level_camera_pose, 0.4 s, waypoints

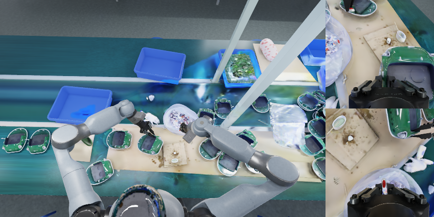R 130 1058 404, -25 92 31, -72 -39 57, 11. L -50 1121 385, 52 81 -28, -41 -5 -91, 14. Camera 1233, 1 88 47, 100 -1 0
R533765351475592531428461557011 L488780346552581472459495409014

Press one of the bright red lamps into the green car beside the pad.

R530760347466589531426454549000 L489778349559577474468493406000
